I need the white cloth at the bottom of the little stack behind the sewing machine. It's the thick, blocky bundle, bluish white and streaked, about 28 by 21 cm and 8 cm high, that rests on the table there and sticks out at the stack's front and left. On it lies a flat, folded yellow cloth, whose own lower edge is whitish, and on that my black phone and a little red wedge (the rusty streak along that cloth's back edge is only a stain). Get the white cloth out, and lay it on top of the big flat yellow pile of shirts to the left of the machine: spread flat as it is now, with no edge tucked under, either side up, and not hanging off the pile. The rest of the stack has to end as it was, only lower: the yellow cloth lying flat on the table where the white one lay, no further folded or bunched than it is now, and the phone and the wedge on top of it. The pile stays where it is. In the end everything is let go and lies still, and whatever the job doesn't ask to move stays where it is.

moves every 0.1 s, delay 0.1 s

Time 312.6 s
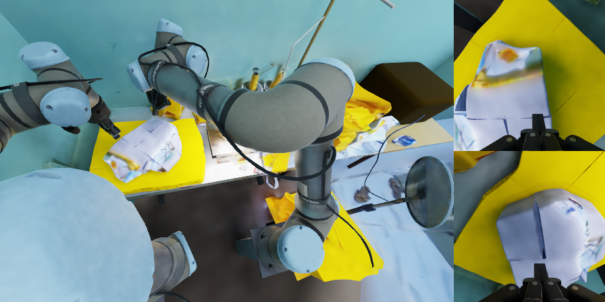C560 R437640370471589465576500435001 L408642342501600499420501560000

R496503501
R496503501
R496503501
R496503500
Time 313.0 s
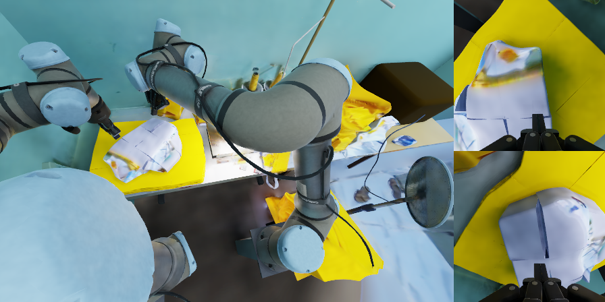C560 R436640370471589465576500435001 L408642342501600499420501560000

R497503500
R497503500
R497503501
R497502500
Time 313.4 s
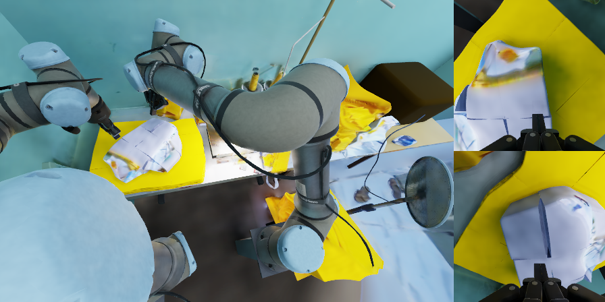C560 R435640370471589465576500435001 L408642342501600499420501560000

R497502500
R496503500
R496503501
R497503501
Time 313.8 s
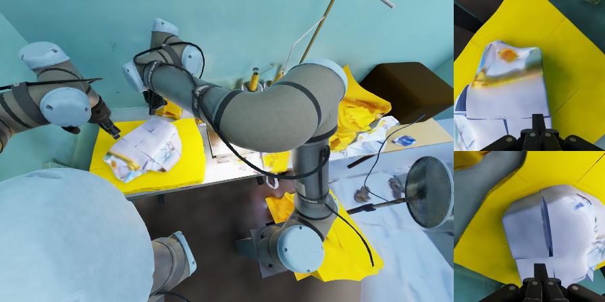C560 R434640370471589465576500435001 L408642342501600499420501560000

R499503500
R499503500
R499503500
R499502500
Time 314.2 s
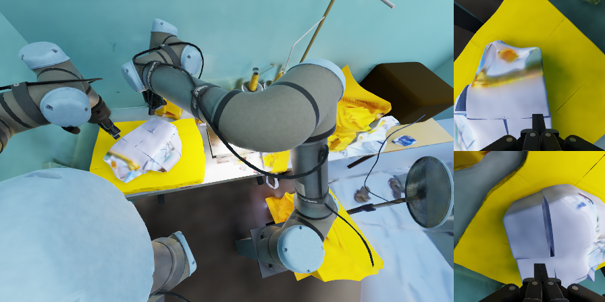C560 R433640371471589465576499435001 L408642342501600499420501560000

hold
hold
hold
R504496500502500500514 L503500497500501501500
R509491499503499499508 L506500494
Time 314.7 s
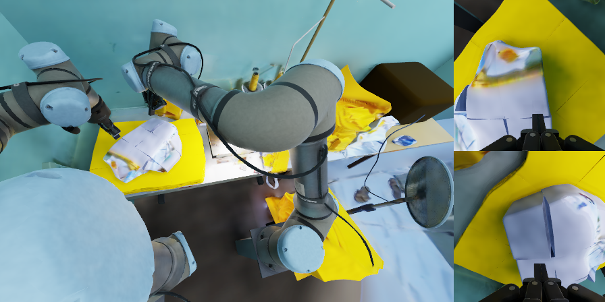C560 R433641371471589465576500435002 L408642342500600499420501560000

R512487499504498499507 L508500491500502500500
R512486499503497499495 L508500491
R511487499503497500500 L509500491500502500500
R512486498503497500500 L508500491
